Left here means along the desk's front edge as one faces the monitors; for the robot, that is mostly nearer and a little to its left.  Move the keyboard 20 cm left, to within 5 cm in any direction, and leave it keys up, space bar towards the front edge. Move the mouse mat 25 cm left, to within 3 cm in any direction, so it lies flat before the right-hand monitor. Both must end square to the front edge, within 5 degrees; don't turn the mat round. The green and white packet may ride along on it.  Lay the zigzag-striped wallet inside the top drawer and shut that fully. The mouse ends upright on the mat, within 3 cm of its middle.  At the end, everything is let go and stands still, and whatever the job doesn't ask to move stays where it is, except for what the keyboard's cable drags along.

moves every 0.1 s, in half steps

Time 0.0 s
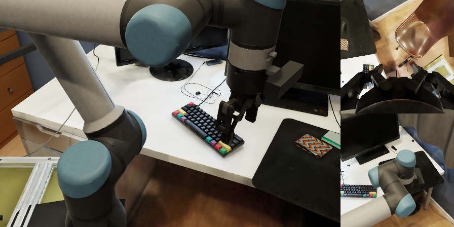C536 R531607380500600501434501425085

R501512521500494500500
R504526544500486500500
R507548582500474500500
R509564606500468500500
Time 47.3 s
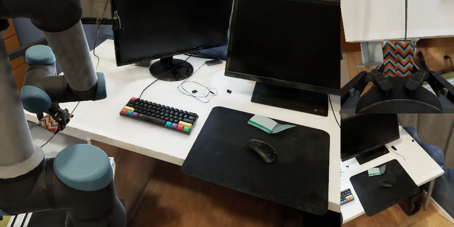C536 R393675474484597518589522460078

R438534528501498506490
R445546528501498506490
R446550527501500506490
R454560523
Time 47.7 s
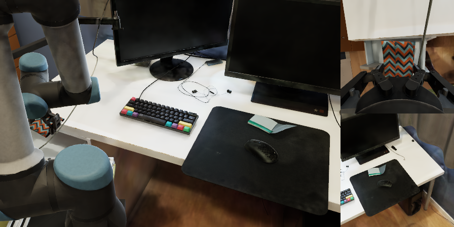C536 R383684479481597518589525461078

R460564519498500503490
R465570516
R468570515
R473572512497500500490
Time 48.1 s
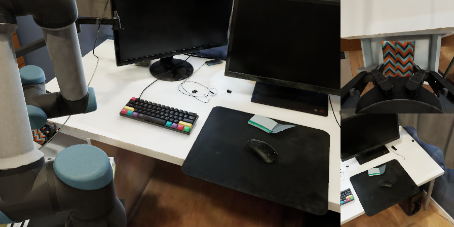C536 R376696481480596517588525461078

R476572512
R486570505492500497490
R493570502491500493490
R501568498489500491490
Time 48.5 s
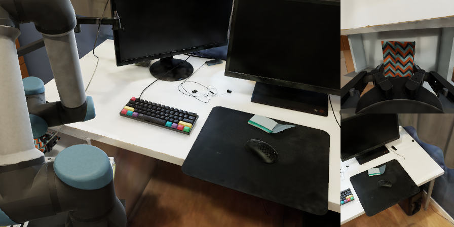C536 R374709482482598512589521460078

R503570500490500490490
R504562498490502490490
R503554500491502488490
R501542498491500488490
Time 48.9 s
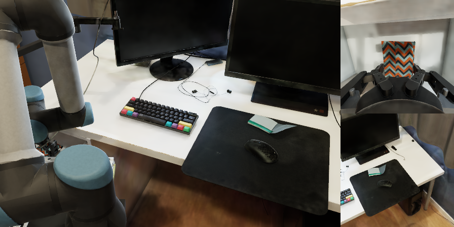C536 R374720482488599506590513458078

R501536498490500487490
R500520500493500492490
R502508501
R502500501500500500514
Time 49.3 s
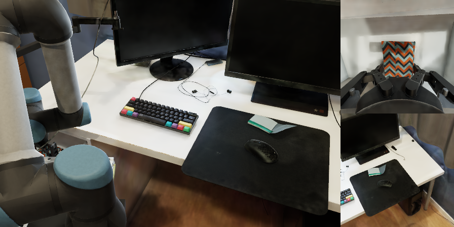C536 R374723482493600503590508458078

R503502500498500499507
R503502500498500499507
hold
hold
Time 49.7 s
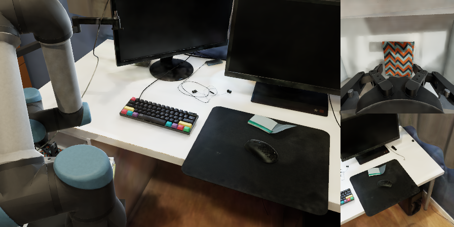C536 R374724482493600502590507458085

hold
R500490500503500502500
R499480502506500505500
R499466502507500508500
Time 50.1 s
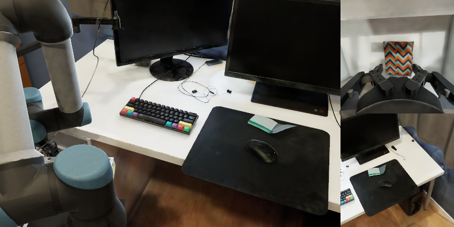C536 R374722482491600504590510458085

R498460503508500509500
R496446502509500512500
R493436502512498514500
R493432502512498514500
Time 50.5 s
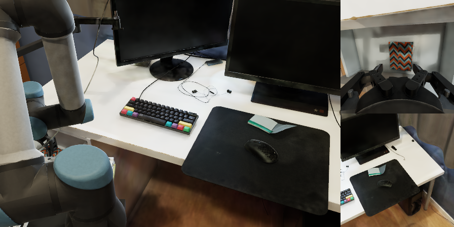C536 R373712482484598510589519459085

R493436502511500511500
R496454502508500509500
R497466500505500507500
R499484502
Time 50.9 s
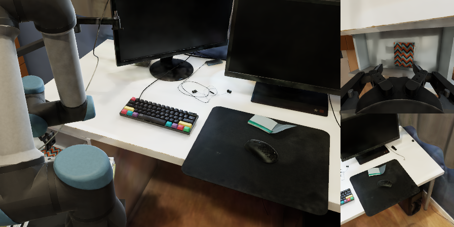C536 R373705482479597514588525460085

R499490502
hold
hold
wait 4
R495494493499500502482
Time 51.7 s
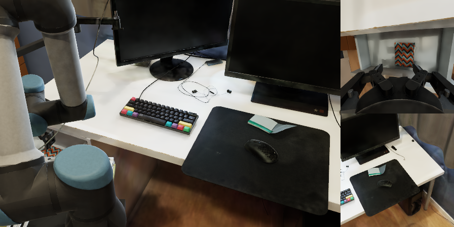C536 R373704482478597515588526460085

R490490487499500502482
R486486482498500503462
R486486482498500503475
R485484480498500506460
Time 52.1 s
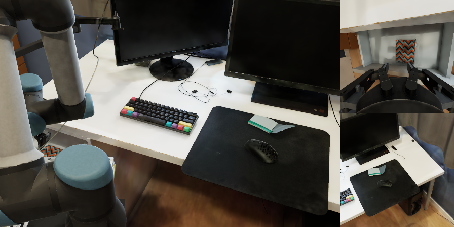C536 R371702479476596513587527460050

R484484482499498504473
R482484481498498503460
R482484481498498503471
R480488467500500503474
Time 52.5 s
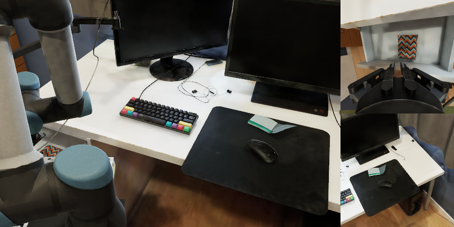C536 R368699476474596512587529460012

R477492454503500500483
R473498443507500498494
R473498441507500498500
R475508445507500498500
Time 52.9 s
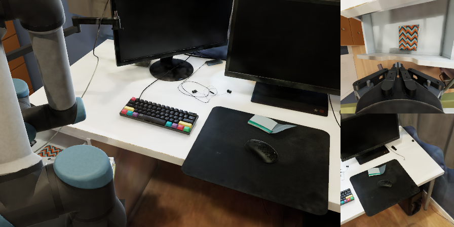C536 R363698466475595516587530461001

R480514451505500497500
R488536473504500495499
R495550486501500496499
R500562497498500496499
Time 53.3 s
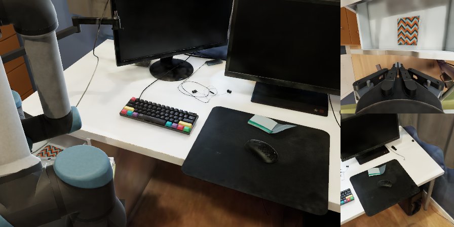C536 R361704462477596518588528461001

R498560499498500496499
R502550507
R505538514498500496499
R513520528501500496499
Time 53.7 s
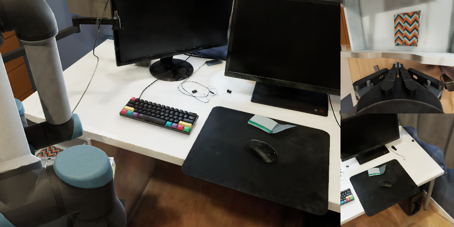C536 R362712463479596517588526461001

R516510541
R524504554503500492499
R526504564506500489499
R530504569508500486499
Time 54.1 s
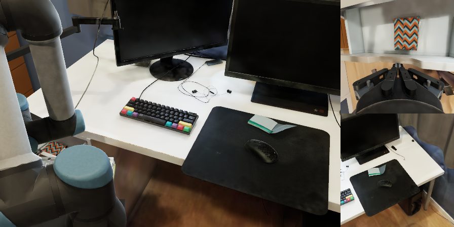C536 R366713473483597519589523462001

R530504572508502486499
R530502572508502486499
R530502572508502486499
R530502569507500488499
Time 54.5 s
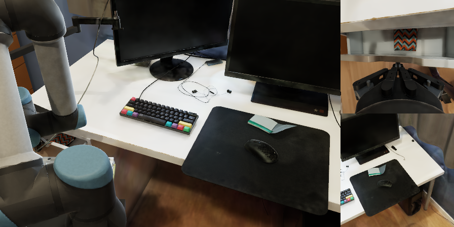C536 R371713486492597525591518462001

R530504569507502488499
R526502558507502491499
R520502546505502494499
R514500531
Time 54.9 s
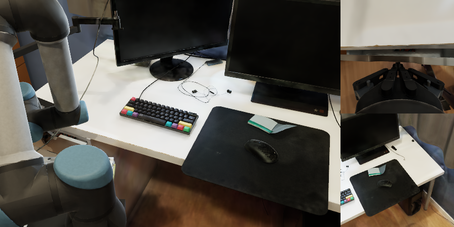C536 R375713496497596528591515461001

R512500527502500497499
R509498517
R507496513
R505494509
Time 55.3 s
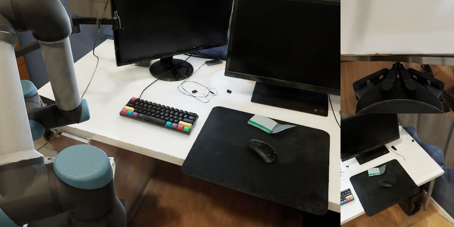C536 R377712498498596529591514462001

R504492511
R501494508
R499496507
R499496507
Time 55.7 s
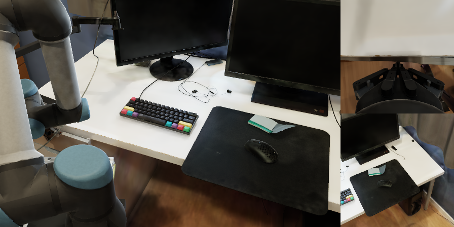C536 R377712499498596528591514462001

R501496506
R499496507
R499496507
R500500500
R500500500500500500499
R501498486
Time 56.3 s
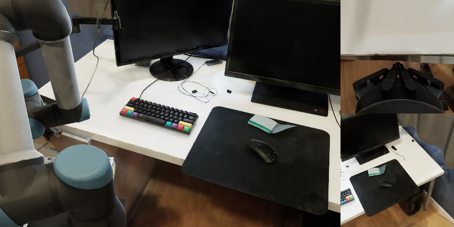C536 R377712498498596528591513461001

R501498493
R499498494
hold
hold
R492498484498498503499
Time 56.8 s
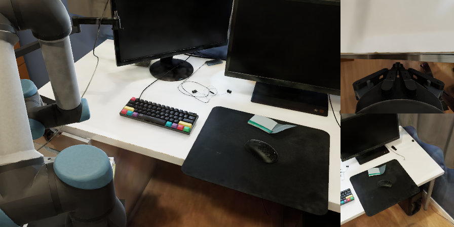C536 R377711497498596528591513462001

R485494470497498508499
R482488458493498512514
R483484456493498515508
R490480461492498517529
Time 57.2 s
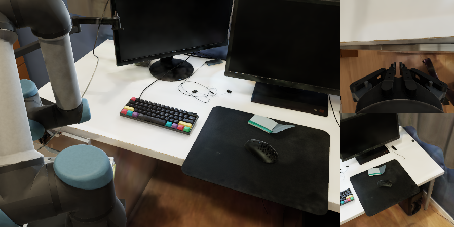C536 R375709490490596524591519462011

R496478466492498517519
R501470473492498514540
R501466473491498511531
R502458478492500507540
